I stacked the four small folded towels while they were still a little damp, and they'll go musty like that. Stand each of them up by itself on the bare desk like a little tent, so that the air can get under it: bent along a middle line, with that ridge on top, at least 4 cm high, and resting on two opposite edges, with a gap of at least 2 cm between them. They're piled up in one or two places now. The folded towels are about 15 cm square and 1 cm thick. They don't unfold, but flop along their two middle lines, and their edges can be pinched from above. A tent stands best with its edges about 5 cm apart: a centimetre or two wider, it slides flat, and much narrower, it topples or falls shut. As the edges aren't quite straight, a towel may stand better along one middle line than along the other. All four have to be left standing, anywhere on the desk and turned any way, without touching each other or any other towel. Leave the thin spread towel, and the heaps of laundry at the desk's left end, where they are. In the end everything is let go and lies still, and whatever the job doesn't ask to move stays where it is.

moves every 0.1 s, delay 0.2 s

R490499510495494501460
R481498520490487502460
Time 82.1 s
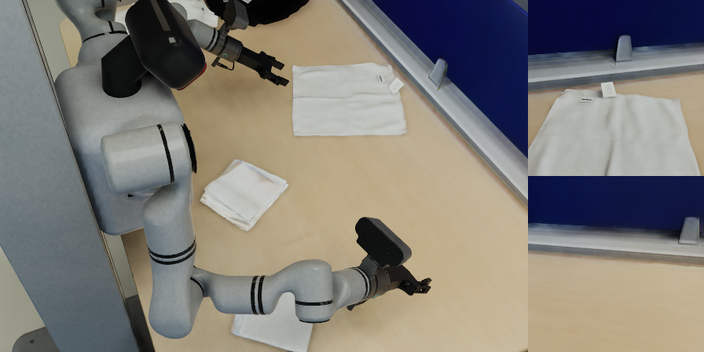C547 R574738409564557551562501421064e470701372 L514737556582556511514498401065e415701507

R478496524488484502468e510494481
R478495522488485501487e513492479
R478496519487485501500
R479496520487485501500
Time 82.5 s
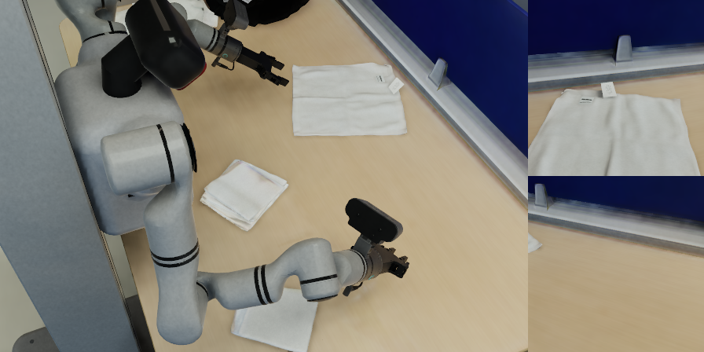C547 R567738417553565554574494433022e473700368 L514737556582556511514498401065e415701507

R479495522488484501500
R478495523488484501500
R479495523487485502500e531490499
R479495523488485501500e534489503
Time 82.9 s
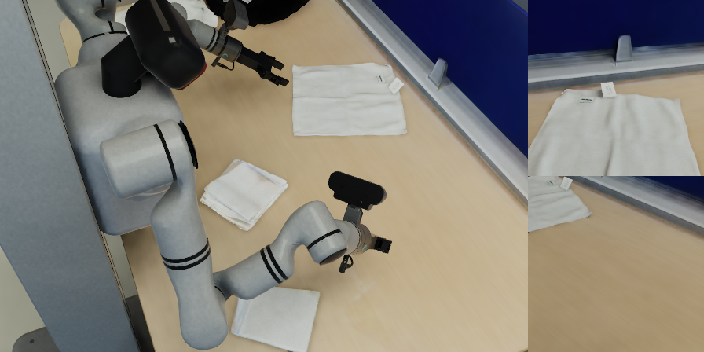C547 R557737426540576552587487453020e481697365 L514737556582556511514498401065e415701507

R480494522488484500500
R479496522488484501500
R479494524488484501500
R479495523488485502500
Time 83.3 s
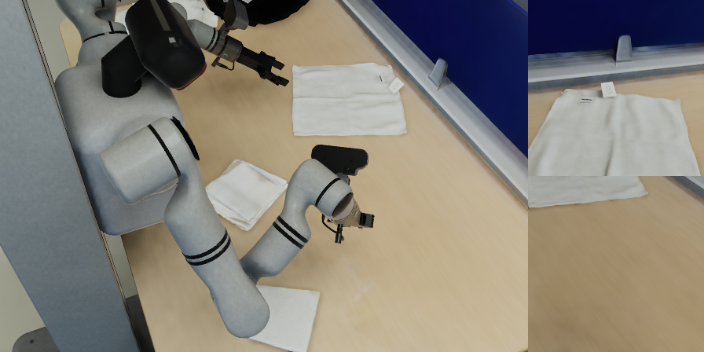C547 R547735436527585545596483476020e493693368 L514737556582556511514498401065e415701507

R479495523488484502500
R478495523488484501500
R478495525488485501500
R477495526488485502500
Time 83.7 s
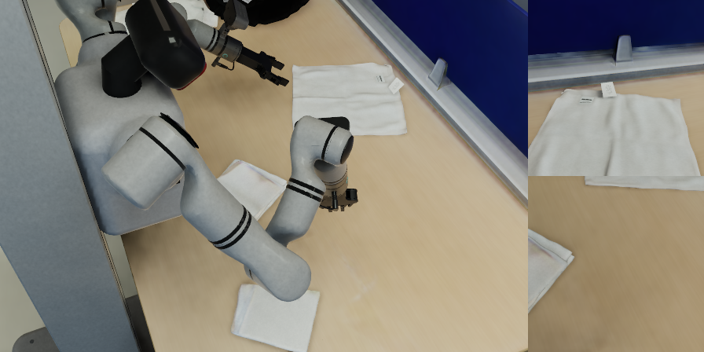C547 R538734445515593534599484500020e506688379 L514737556582556511514498401065e415701507

R476495526489484502500
R476495525489484502500
R485497515493490501500e513480522
R487497514494491501500e511479519
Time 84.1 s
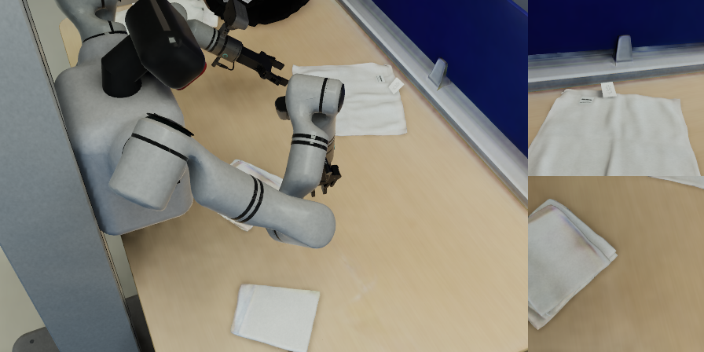C547 R529733454507598520596489524020e514680394 L514737556582556511514498401065e415701507

R489497513493491501500
R487495517494491501500
R490498510496494501500
R492499507496495501500e504485511
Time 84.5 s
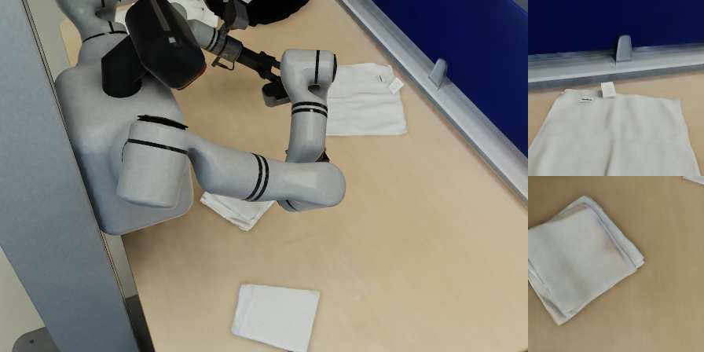C547 R523732460503599511593493537020e518673404 L514737556582556511514498401065e415701507

R492499506496495501500e505484512
R495496509497496500500
R496498506497496500500
R494499506498496500500
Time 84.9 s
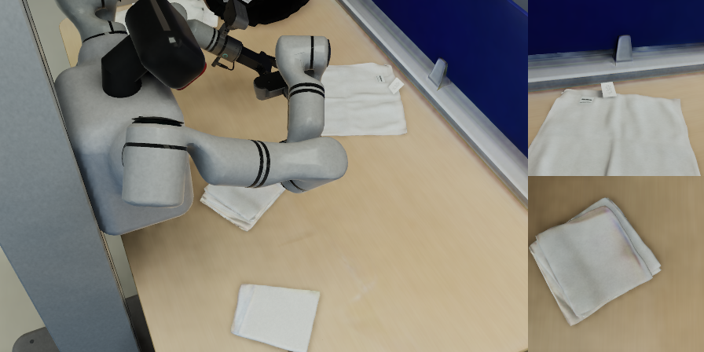C547 R520731463501600505590497544020e518668410 L514737556582556511514498401065e415701507

R494499506498497501500
R494499506497496501500e501488510
R494499506497496500500e501487509
R498498504
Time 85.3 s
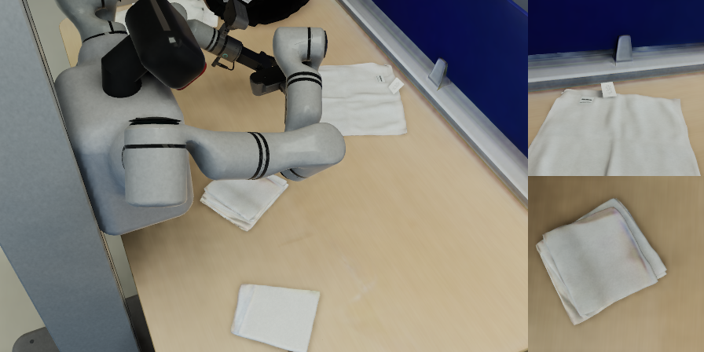C547 R518731465500600501587499549020e518665414 L514737556582556511514498401065e415701507

hold
hold
hold
R489510501500497500500
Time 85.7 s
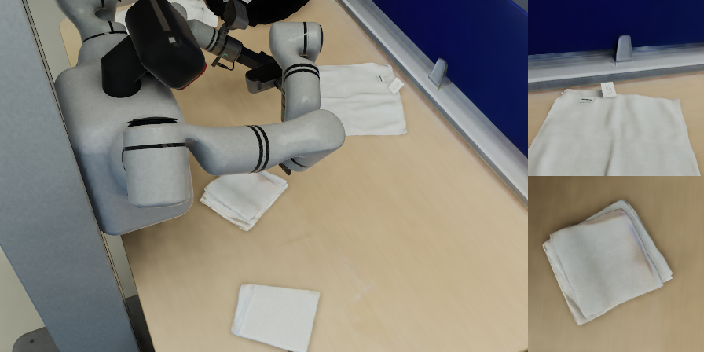C547 R517730466500600499586500551020e518663417 L514737556582556511514498401065e415701507

R478519502500494500500
R469524504501491501500
R478516503501494501500
R478516503500494501500
R475520504500493500500e495504504
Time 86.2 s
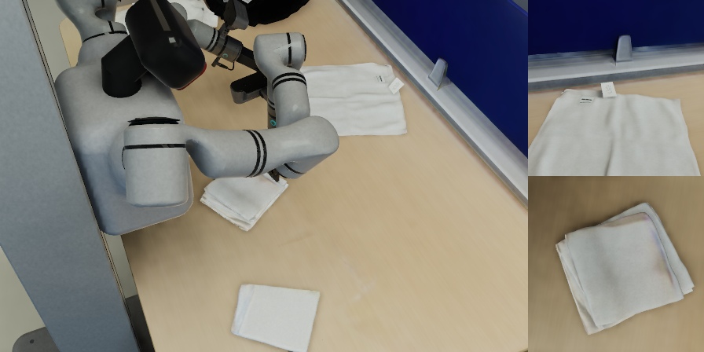C547 R509737467500600500581500558020e515667417 L514737556582556511514498401065e415701507

R468523504500491501500e494505505
R479514504501493501500
R478515504501494501500
R474520503500493500500
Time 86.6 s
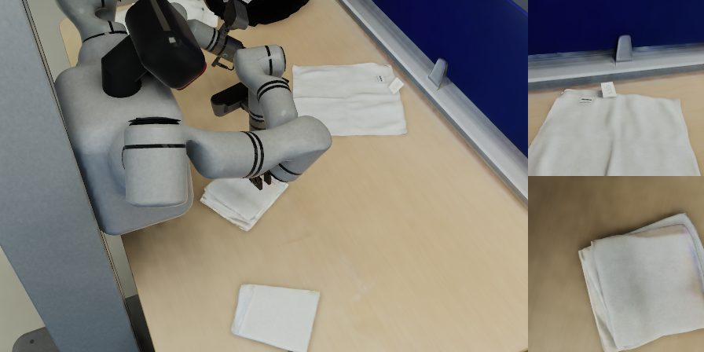C547 R500745468500600499576500565020e513670418 L514737556582556511514498401065e415701507

R468522504500491501500e492502509
R477516504501494501500e498496507
R484512503501495500500
R486511502500495500500
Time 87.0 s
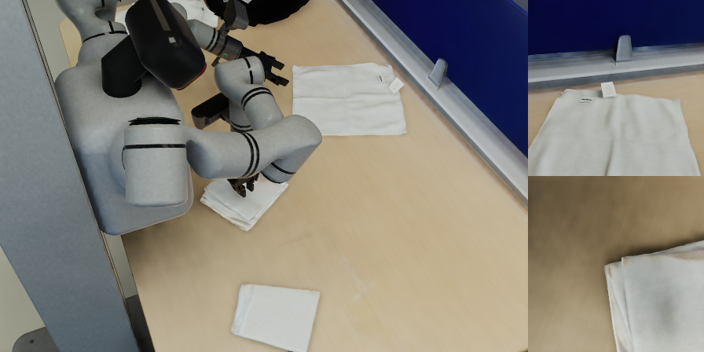C547 R490752469500600500569500572020e510672420 L514737556582556511514498401065e415701507

R483511503500495501500
R486509502500496500500e498494508
R489507501500497500500e501490508
R493504502
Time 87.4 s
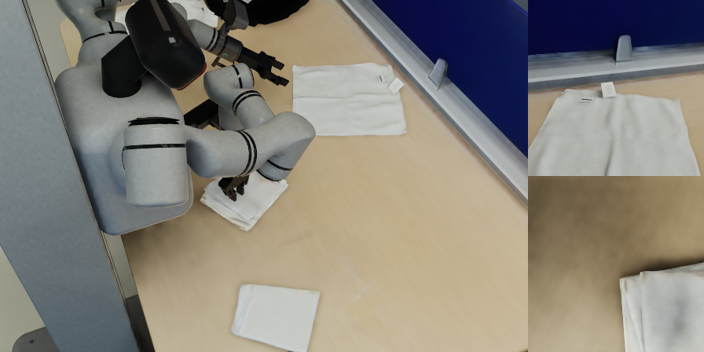C547 R485757470500600500564500576020e508672422 L514737556582556511514498401065e415701507

R496504502500499500500
R494505502500498500500
R493505501500497500500e500491506
R492505501e501489507
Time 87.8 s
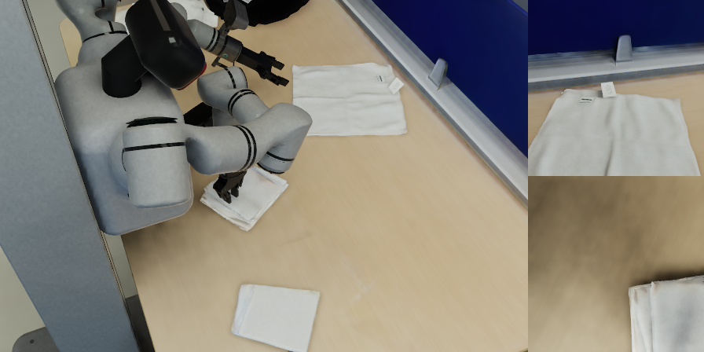C547 R482759470500600500563500578020e508670425 L514737556582556511514498401065e415701507

R496502502
hold
hold
hold
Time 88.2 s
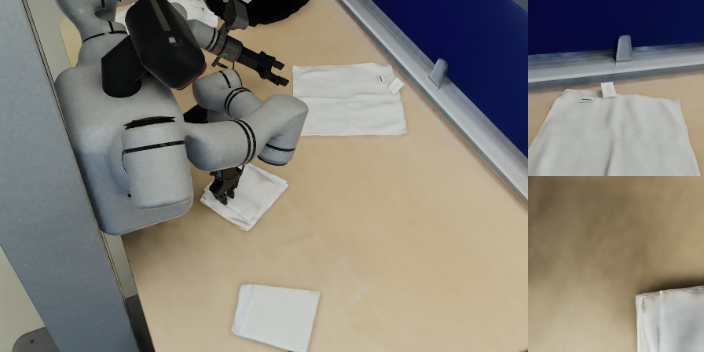C547 R480761470500600500561500579020e507668427 L514737556582556511514498401065e415701507

hold
R498502502501498500500
R498504504
R498504504
R499505502e499492506
R499506501e500491506
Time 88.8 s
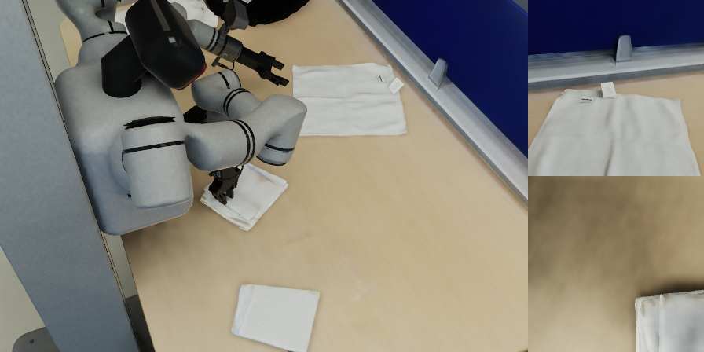C547 R480761471500600500560500580020e507668427 L514737556582556511514498401065e415701507

R502504501
R502504500
R501505500
R500505500e499494505
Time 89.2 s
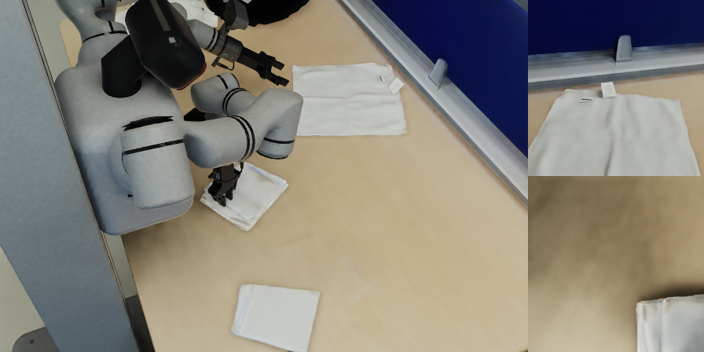C547 R479764472500600501559500580020e507666429 L514737556582556511514498401065e415701507

R499505500e499492506
R501503502
R500500500
R500500500
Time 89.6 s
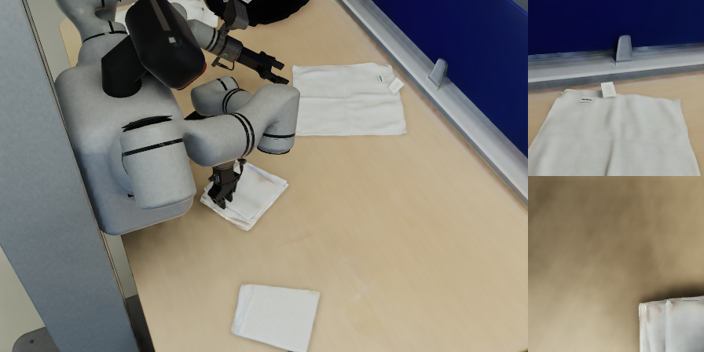C547 R479766471500600500559500580019e506665430 L514737556582556511514498401065e415701507

hold
hold
R501501500
R500503500
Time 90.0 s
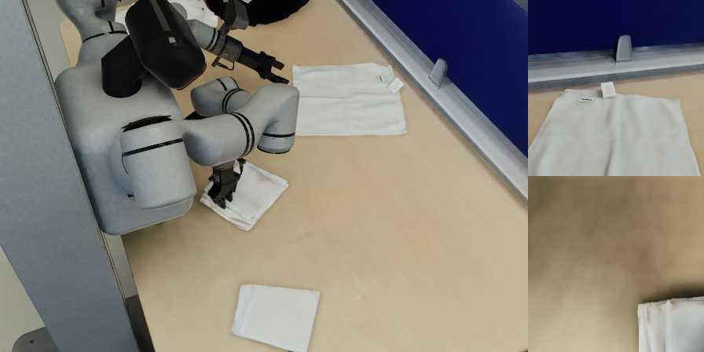C547 R479766472500600501560500580019e506664430 L514737556582556511514498401065e415701507

R500502500500500500480
R500501500500500500480
R500501500500500500490
R500501500500500500491
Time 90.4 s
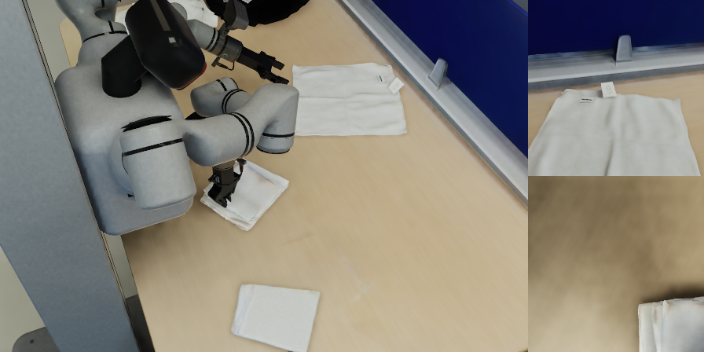C547 R479766472500600501560500580010e506665430 L514737556582556511514498401065e415701507

R500500500500500500491
hold
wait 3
R505483500500505501491
R510465500499510501491
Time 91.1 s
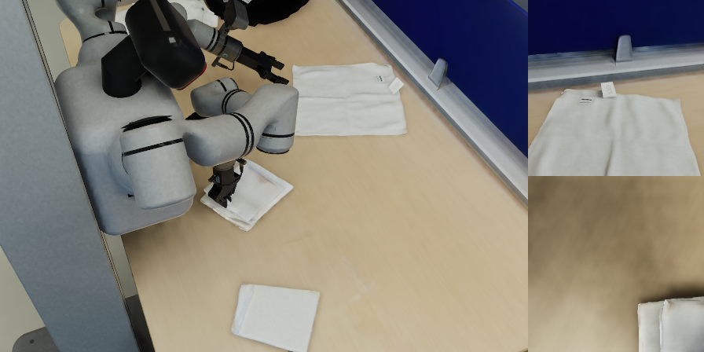C547 R479766472500600501560499580009e506664430 L514737556582556511514498401065e415701507

R518459501499512499491
R520461500499512499491
R521461499500510499491
R522460498500508499491
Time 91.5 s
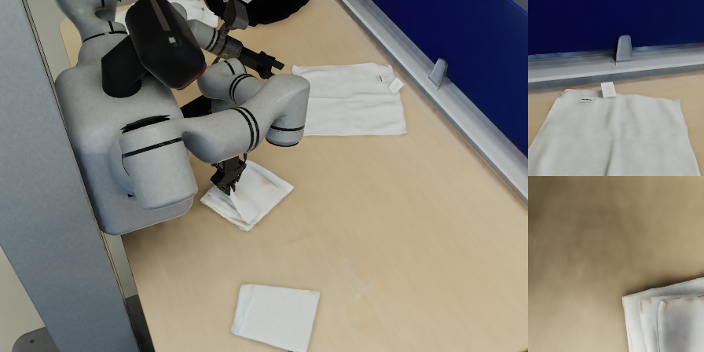C547 R482754472499600500570501571009e511658429 L514737556582556511514498401065e415701507

R523460497500508499491
R525461496500508499491
R526470494500508499491
R526479493500508499491
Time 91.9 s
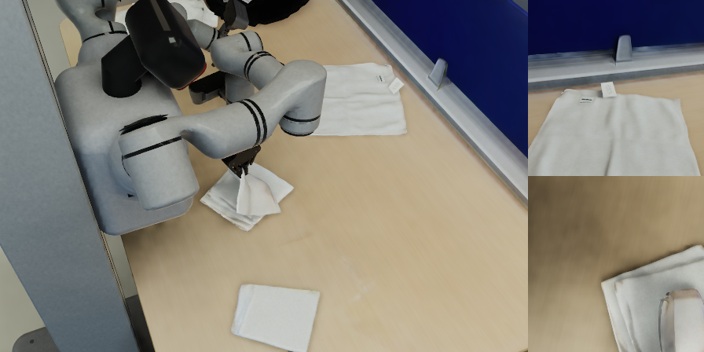C547 R490738471499600500578501562009e516649425 L514737556582556511514498401065e415701507

R526490488500505500491
R527496485
R529499479
R529499476
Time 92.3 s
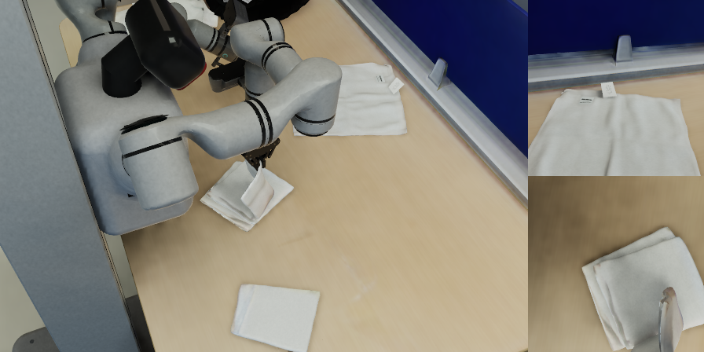C547 R500731467499600500583501556009e521644419 L514737556582556511514498401065e415701507

R520500483
R519500482
R522500477
R525499476
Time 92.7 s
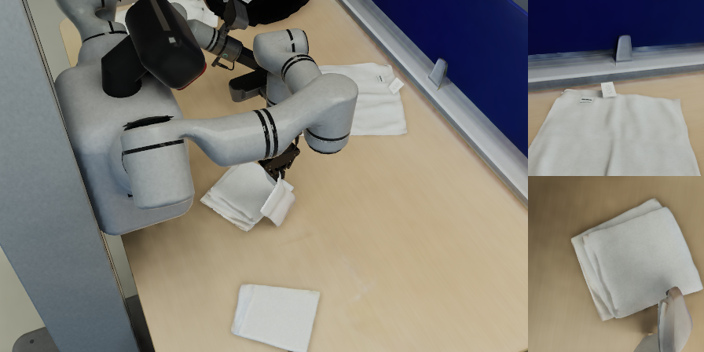C547 R510731460499600500583501556009e526644410 L514737556582556511514498401065e415701507

R524499476
R524499474
R525500472
R525499473
